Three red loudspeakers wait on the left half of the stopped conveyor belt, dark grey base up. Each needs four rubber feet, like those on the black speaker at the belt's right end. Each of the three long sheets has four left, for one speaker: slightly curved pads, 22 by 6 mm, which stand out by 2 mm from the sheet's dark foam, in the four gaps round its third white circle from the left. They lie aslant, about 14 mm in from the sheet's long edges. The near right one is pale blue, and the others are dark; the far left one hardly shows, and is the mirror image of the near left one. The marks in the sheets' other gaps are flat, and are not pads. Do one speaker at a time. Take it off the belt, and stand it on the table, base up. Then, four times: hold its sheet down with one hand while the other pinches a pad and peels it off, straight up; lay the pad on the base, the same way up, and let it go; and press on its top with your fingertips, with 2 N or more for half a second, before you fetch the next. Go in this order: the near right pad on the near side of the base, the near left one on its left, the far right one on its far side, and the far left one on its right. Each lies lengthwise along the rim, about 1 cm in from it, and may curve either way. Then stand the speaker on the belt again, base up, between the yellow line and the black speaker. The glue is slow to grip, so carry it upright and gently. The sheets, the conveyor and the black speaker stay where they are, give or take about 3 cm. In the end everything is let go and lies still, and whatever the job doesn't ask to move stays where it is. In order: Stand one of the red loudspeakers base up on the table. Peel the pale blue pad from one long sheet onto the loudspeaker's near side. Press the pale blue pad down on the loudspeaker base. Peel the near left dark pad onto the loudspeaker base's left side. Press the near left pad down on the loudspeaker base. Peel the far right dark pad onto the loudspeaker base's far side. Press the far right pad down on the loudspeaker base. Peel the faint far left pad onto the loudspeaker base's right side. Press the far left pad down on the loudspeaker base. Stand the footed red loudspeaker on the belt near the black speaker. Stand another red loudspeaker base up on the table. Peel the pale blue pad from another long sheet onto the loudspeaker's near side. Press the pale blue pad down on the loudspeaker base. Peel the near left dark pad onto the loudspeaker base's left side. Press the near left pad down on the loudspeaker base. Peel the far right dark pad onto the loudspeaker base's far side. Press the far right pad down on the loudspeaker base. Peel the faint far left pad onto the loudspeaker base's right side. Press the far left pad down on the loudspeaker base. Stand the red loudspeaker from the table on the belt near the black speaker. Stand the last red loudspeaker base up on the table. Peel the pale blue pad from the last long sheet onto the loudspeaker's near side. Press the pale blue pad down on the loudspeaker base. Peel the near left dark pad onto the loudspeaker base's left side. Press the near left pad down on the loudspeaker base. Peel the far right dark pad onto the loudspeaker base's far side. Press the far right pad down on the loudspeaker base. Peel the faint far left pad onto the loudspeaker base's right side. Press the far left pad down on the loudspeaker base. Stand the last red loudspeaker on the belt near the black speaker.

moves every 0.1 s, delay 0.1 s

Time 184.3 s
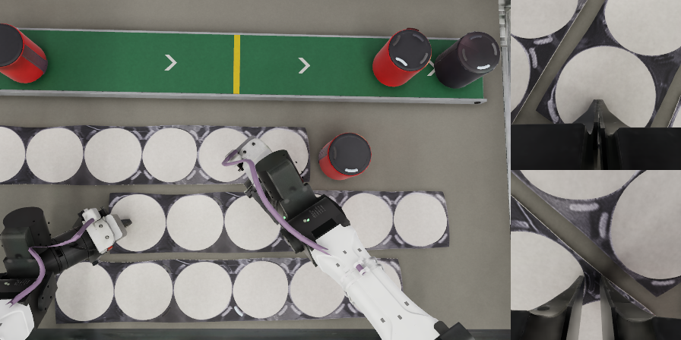C584 R518717262472591530573500568018 L451716248572556541551498414000

L497508498497498503500
L497508498497498503500
L497508498497498503500
L497508498497498503500
L497508498497498503500
L497508498497498503500
L497508498497498503500
L497508498497498503500
L497508498497498503500
L497508498497498503500
R500501499500500500483 L497508498497498503500
R500501499500500500483 L497508498497498503500
R499502498499500500489 L497508498497498503500
